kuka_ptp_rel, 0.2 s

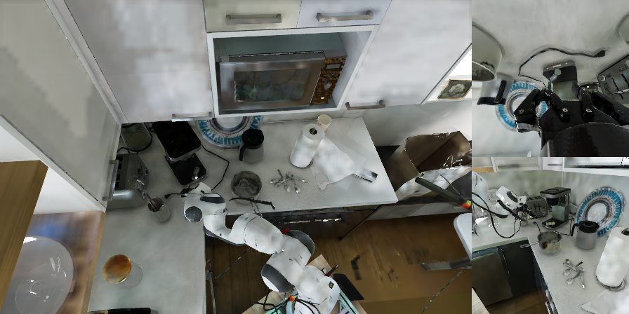R joints 18 20 -1 -102 -55 149 82, 754 167 157, 66 -25 -71, 39 92 4, 57. Camera 115 309 1439, 45 -28 -85, -53 -85 0

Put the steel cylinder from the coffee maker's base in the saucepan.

PTP_REL {A1 -0.92, A2 4.37, A3 0.16, A4 5.44, A5 2.25, A6 -1.93, A7 -1.74}
GRIP(56.8)
